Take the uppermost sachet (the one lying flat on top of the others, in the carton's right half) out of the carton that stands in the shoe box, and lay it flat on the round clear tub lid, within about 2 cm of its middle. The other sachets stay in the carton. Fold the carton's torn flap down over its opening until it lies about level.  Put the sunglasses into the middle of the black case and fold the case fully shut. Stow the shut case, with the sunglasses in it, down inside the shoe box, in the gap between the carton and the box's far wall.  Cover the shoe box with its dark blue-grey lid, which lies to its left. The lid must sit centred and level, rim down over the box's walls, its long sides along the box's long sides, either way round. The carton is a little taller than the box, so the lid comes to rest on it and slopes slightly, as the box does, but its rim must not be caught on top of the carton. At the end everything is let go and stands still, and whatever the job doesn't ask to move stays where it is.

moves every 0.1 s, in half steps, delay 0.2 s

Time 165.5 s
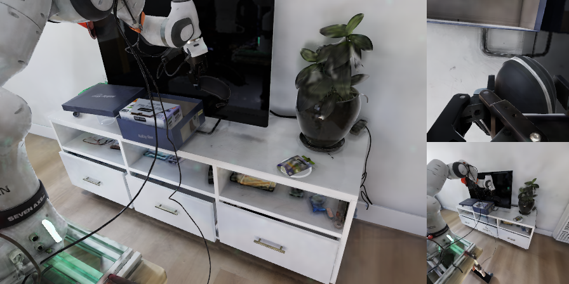C533 R477617546508597524537475590068e418515431

R460474550508512513490
R458474554509514515490
R448472561511514517490
R463476552508514513490
R461480556511514517490
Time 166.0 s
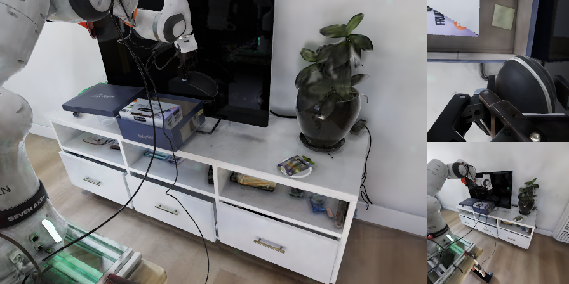C533 R463612554500596527541476588068e415515432

R456486560512516522490
R463490557512516522490
R465498561513518528490
R466508563516520534490
R469520566519522541490
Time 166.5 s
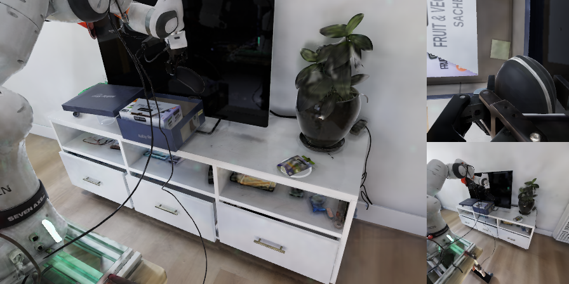C533 R451609560491595531547477585068e414516433

R477526564519522544490
R499522552517520533490
R509522549517518533490
R511520548518518531490
R511520548518518531490
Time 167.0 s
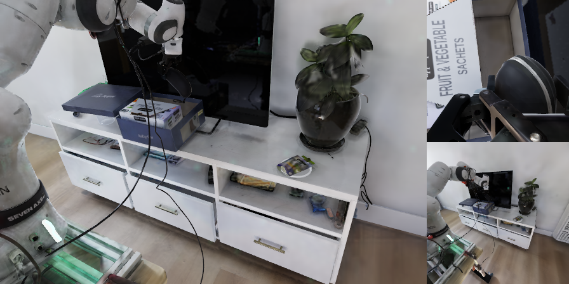C533 R441612566473589538557483580068e417520434

R520518542516516523490
R526518541516514520490
R529516540515514517490
R529516540517516518490
R530516539516516520490
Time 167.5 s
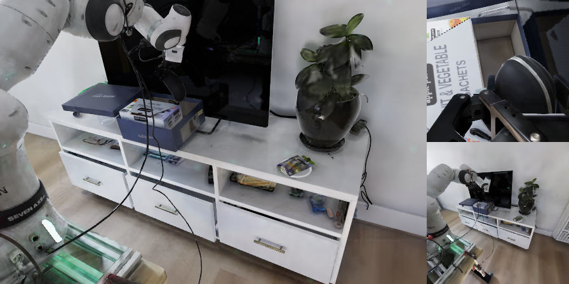C533 R436614569462582543562488578068e420525434

R532518538516518520490
R535518537515518517490
R540516534512516510490
R544514531510514507490
R545514530509514504490
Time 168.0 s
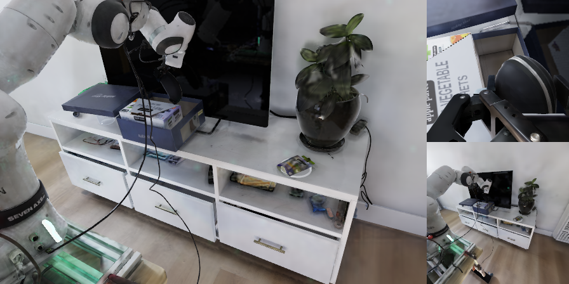C533 R434615571455576547565492575068e422527434

R543512529509514504490
R545512527509514504490
R545514527509512501490
R544514524509512501490
R536512519506508499490
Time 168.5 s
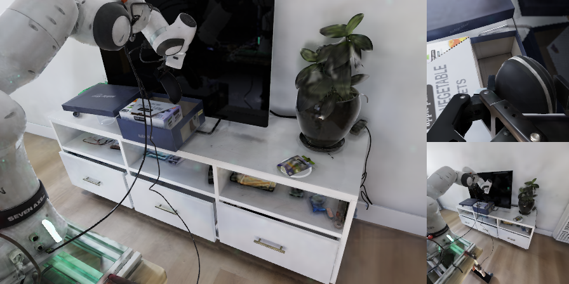C533 R435616572455575549567492574068e423529435

R525508514504504498490
R512502508
R499494504
R493486503
R490484501
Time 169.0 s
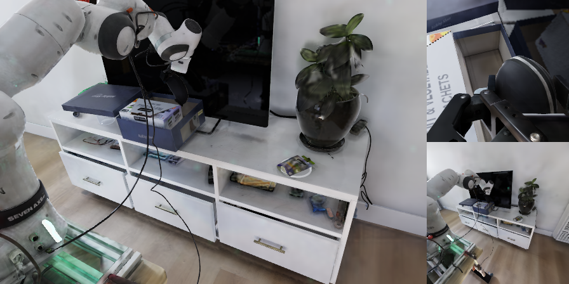C533 R440619574457573553570489571067e424534435

R489488498
R490494493
R494498491
R498498489
R500498488
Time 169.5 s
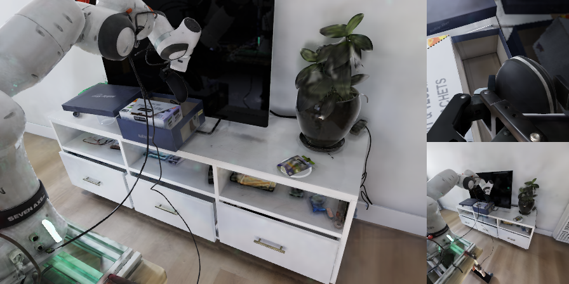C533 R439617576457573554569488571067e424534436

R500500488
R500500488
R500502488
R500504488
R501504491
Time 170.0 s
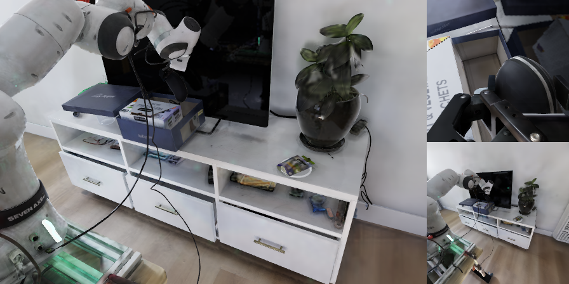C533 R439617575457573553570489571067e424533436

R499502494
R499500497
hold
hold
hold
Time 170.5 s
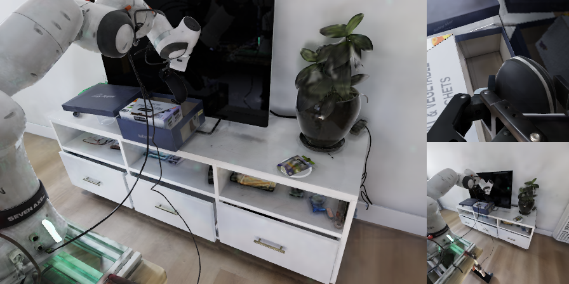C533 R439617574457574552569490571067e424533435

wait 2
R497528501504500508490
R496554499509498515490
R493574503511498517490
R495586508515496517490
R496586517515498514490
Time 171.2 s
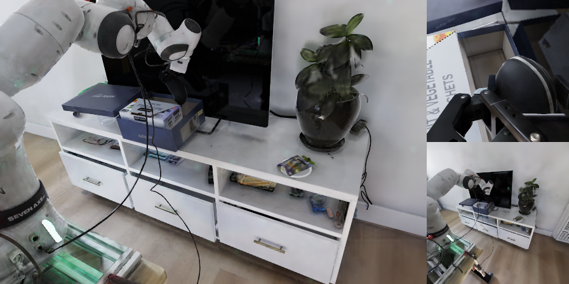C533 R439622572455573551569492572067e425535435

R498574525515500510490
R500554529513502509490
R499544531513502506490
R500538529513502506490
R500534529511502505490
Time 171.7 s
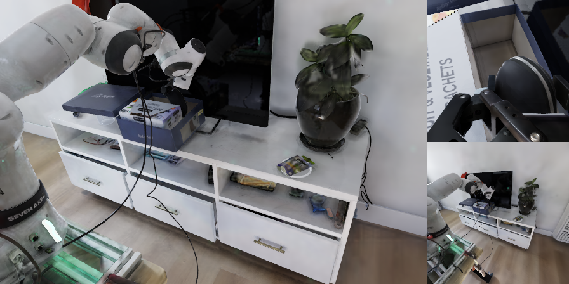C533 R438635570451571551568494573067e427544436

R500532529511502505490
R499528528512502503490
R499522528511502502490
R500520526511502502490
R500520526511502502490
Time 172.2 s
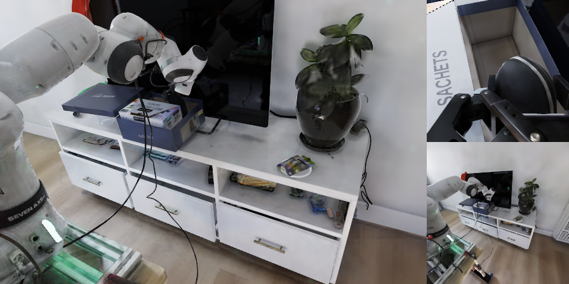C533 R438641571451570552568495573067e426549436

R501522524511502502490
R501520524511502502490
R501516524511502502490
R501510524511500502490
R502506523511500502514
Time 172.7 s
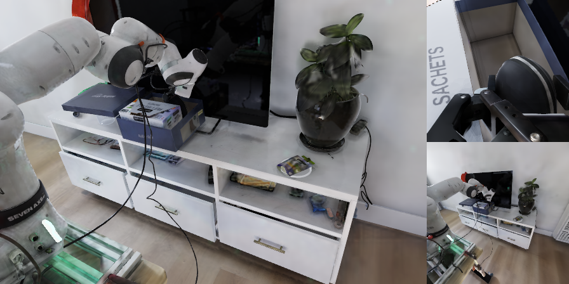C533 R438643571451570552569495572067e426552437

R502504523511500502512
R500506522511500502512
R501504520509502501506
R505500518507502500500
R509492515507502500500
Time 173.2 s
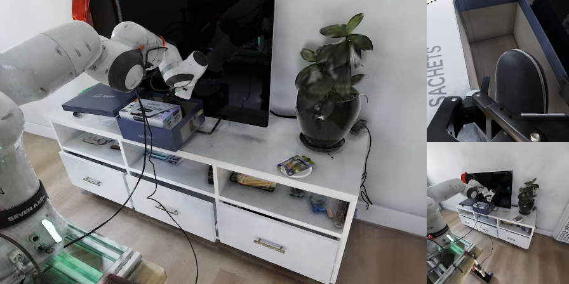C533 R437645572449568553568494573079e425555437

R511486512
R507488507
R505492503
R503496499
hold
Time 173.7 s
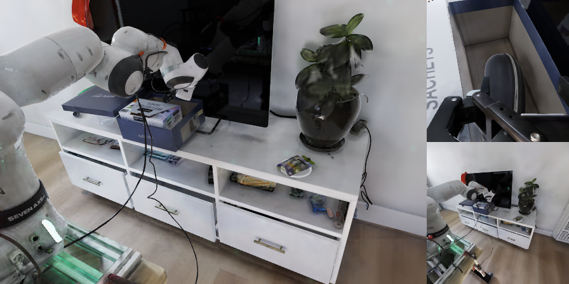C533 R438644574450567555569492572079e425558437

R498502496
R498502496
R498502496
R498502496
R498502496
R499502497
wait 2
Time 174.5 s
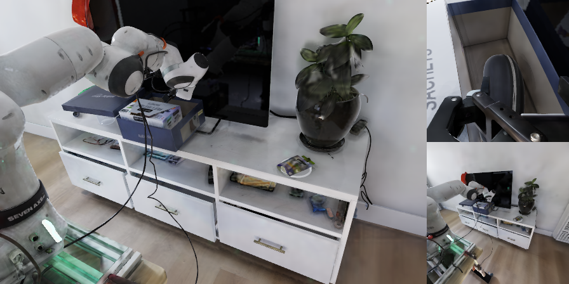C533 R438644574450567555569492572079e425557437

hold
R502462489496492488500
R502428479495484478500
R495410468491476466500
R488408456487470458500
R476430446486468452500
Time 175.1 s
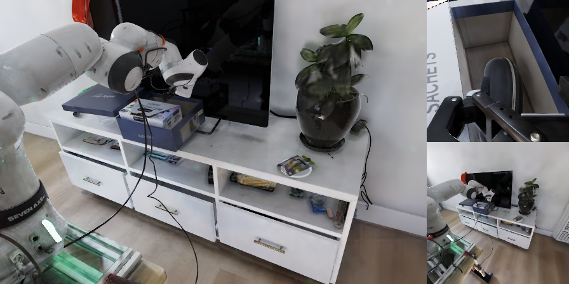C533 R437638574450568554564488575079e424551437

R466452439484466449500
R456476435484466449500
R453488436485466447500
R452492438486466445500
R456490440487466446500
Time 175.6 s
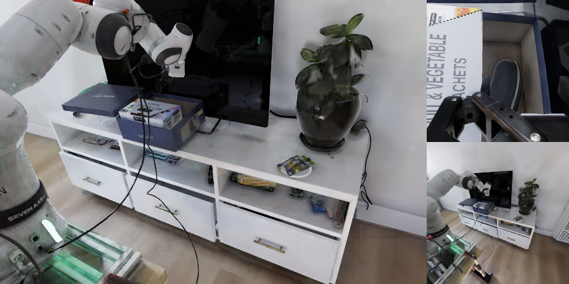C533 R429627569460583540543478588079e419531437

R455486442487464446500
R456482443489464447500
R458478444489466447500
R459478446489466447500
R457476448491468448500
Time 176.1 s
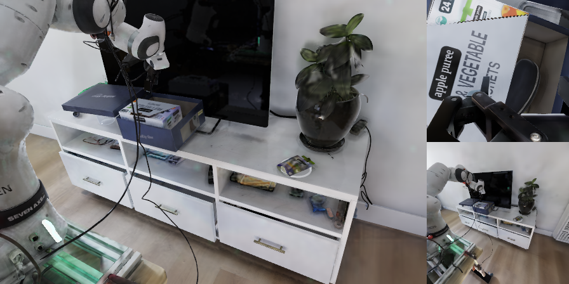C533 R416626560480594526512476596079e406518436

R458476451492468447500
R457474453494468448505
R458474455494468448505
R458474458492468450500
R459474461494468451500
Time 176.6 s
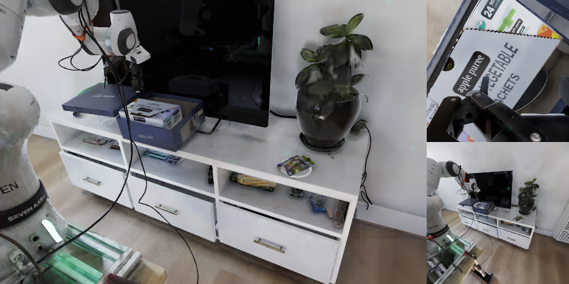C533 R406625552504598519483482597084e393509434

R461476465494468451500
R464478467494468451500
R465478470494468451500
R465480473495468449500
R467480474495468449500
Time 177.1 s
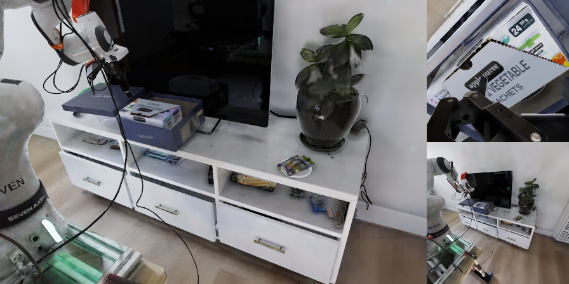C533 R397624546524595517461494592084e382505431

R469480475494468451500
R470478476494468451500
R473478480494468448500
R473478482494468448500
R473480487495468449500
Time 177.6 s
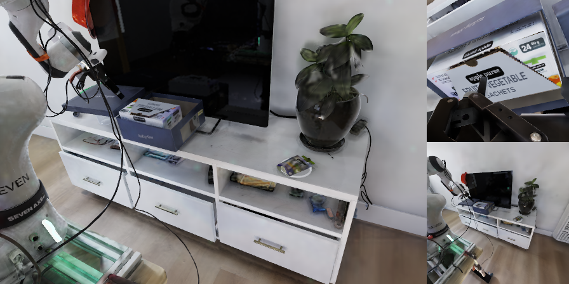C533 R388624541547586521440513579084e369504428

R472484491496466447500
R474488495496466447500
R475490498497466446500
R475490502499466447500
R472490506499464447500
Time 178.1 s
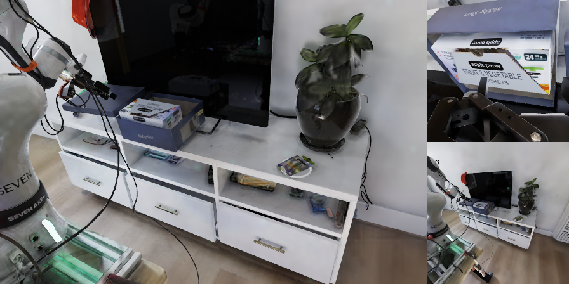C533 R382625536562574528431533564084e359505425

R471490507501464448500
R472488510501464448500
R471488512501464448500
R470488514501464448500
R467488514501462448500
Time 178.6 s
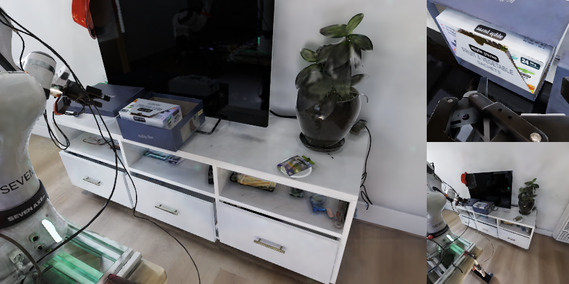C533 R376628532573555540431558544084e348510422

R467488514501462448500
R466488516501460448500
R465488517502460449500
R462488518502460449500
R461490520502458449500
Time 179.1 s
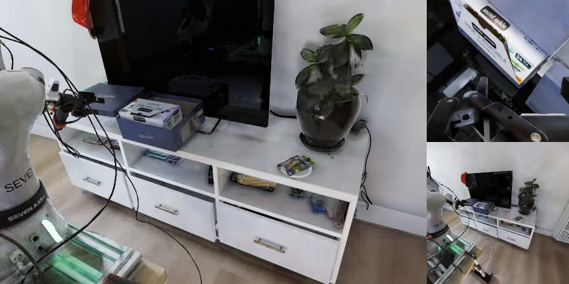C533 R372631530575540553441575528084e340515420

R458490520502458449500
R458490520502458449500
R455490521502458449500
R452492521502456449500
R451492520501456448500
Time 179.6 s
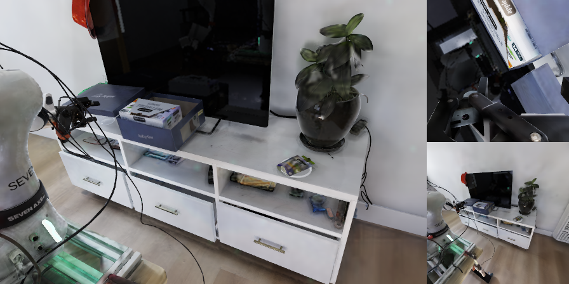C533 R368634529570523568459590512084e332522416

R459486523504466462500
R459486523503468463500
R456484526503468466500
R455484525503468466500
R456486524503468466500
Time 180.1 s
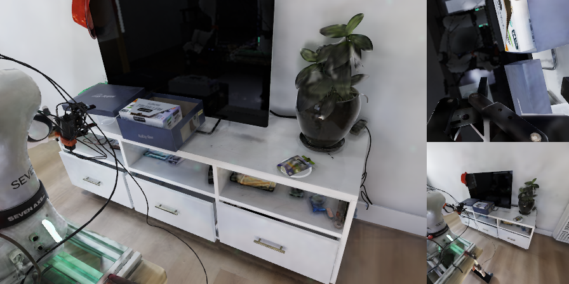C533 R365637528561511579478598502084e326529413

R455488521504468469500e479530484
R452488521504468469500e481530485
R455488521503472473500
R460484521506478480500
R462480521506484487500
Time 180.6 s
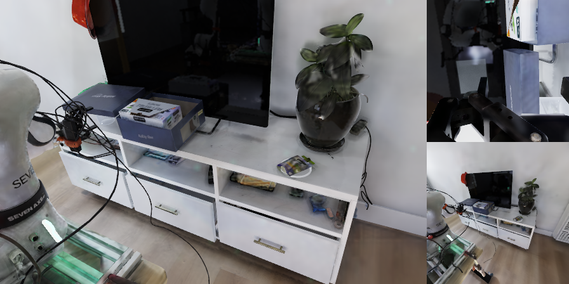C533 R362639528550505586495600497084e323533411

R462478521507486490500
R463478524507486493500
R463476524507486493500
R470482521507490497500
R478490515506494499500
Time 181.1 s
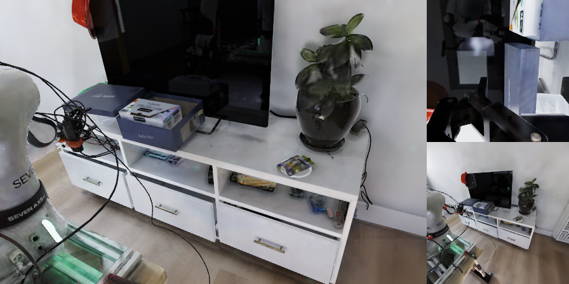C533 R360638529547502588499600498084e322535411

R489498510
R496502507
R501504503
R502504501
hold
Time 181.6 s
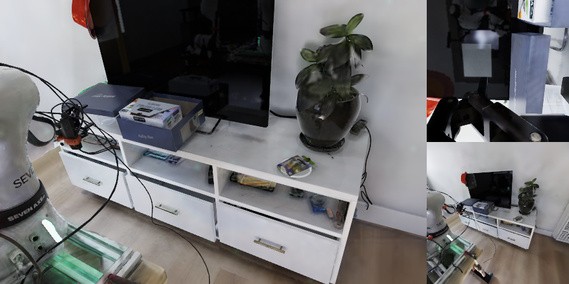C533 R357636531544500590501600500084e321535410

hold
hold
hold
hold
R482508520499498502500
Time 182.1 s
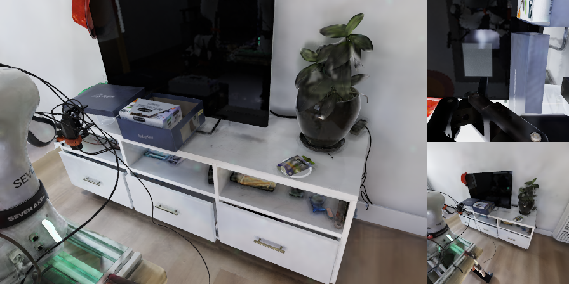C533 R357637531544500590500600500084e321536410

R464518541499494502500
R454526551498492499500
R447538563498490499494
R445548569494490498494
R447550566494492498500
R450550572491492499500
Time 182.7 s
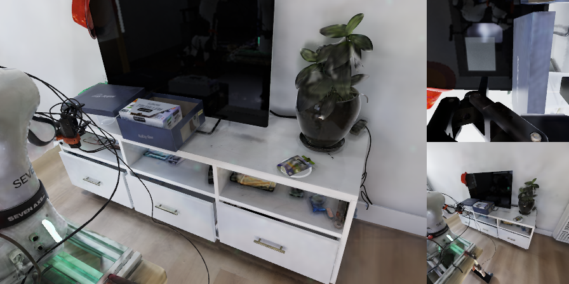C533 R349638539539497592499600504077e322542413

R454548573491494499500
R462544569491494499500
R474538565491498499500
R484534557491498499500
R490530548491500499500
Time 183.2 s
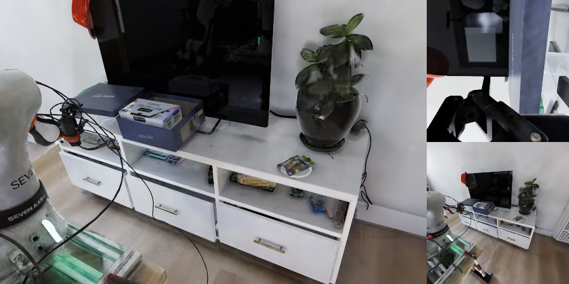C533 R342642550535497594500600504077e325549417

R493526541491500499500
R494524534491500499500e530514531
R494522532491500499500e527510528
R495522526490500501500
R498518525491502499500
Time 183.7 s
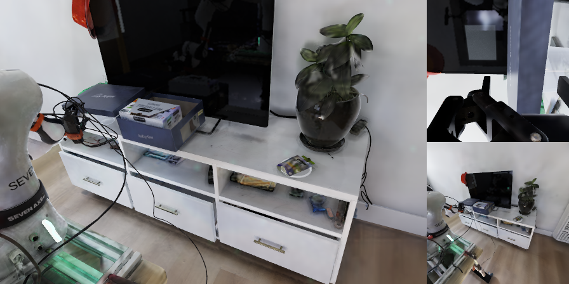C533 R341643556534497594500600504077e328553421

R499518523491500499500
R500520519491500499500
R498520513491500499485
R499520509490500501485
R496520507490500501488
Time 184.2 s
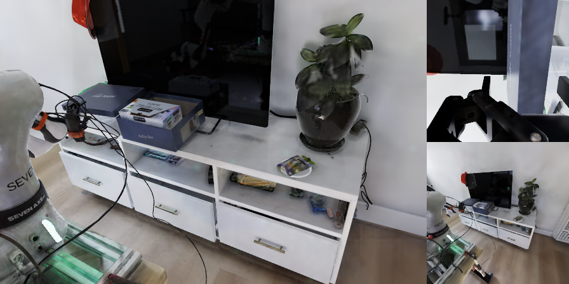C533 R342643559535496594500600504075e330554423

R496518507490500501500
R497518505491500499500
R499514504493502500500
R501510503
R499506502
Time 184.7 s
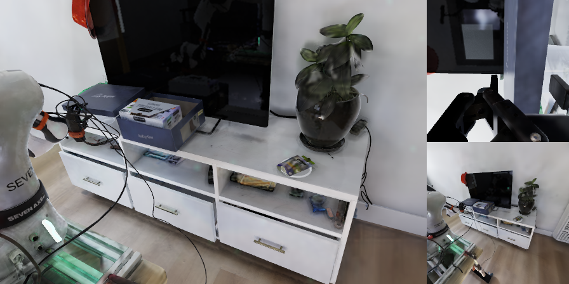C533 R341645560535499594500600501062e331555424

hold
hold
hold
R501498498500500500486
R502498497500500500486
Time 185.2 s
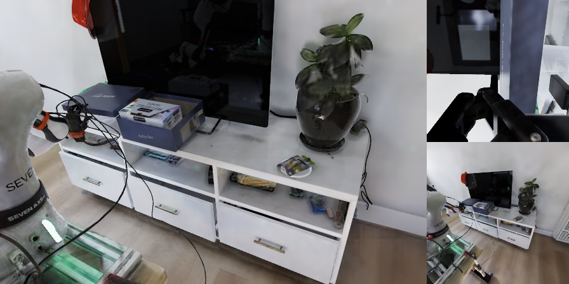C533 R341646560535500594500600500062e332555424

R502498497500500500489
hold
hold
hold
hold
